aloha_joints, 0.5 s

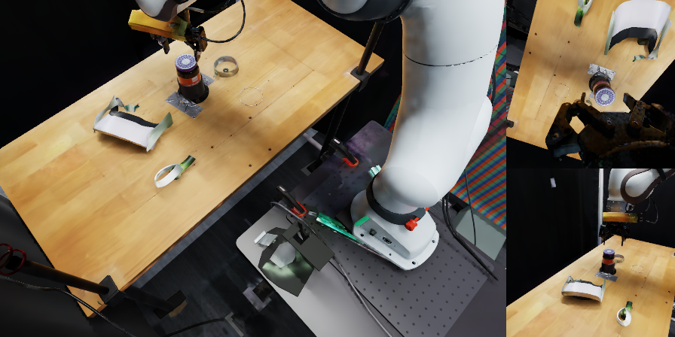R joints 9 22 2 -103 1 127 68, 637 130 191, 0 1 -100, 85 52 1, 87. Camera -18 439 851, 35 -30 -89, -65 -76 0
[0.163, 0.386, 0.037, -1.790, 0.009, 2.213, 1.192, 1.00]

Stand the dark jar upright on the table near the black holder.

[0.139, 0.501, 0.031, -1.647, -0.005, 2.168, 1.125, 1.00]
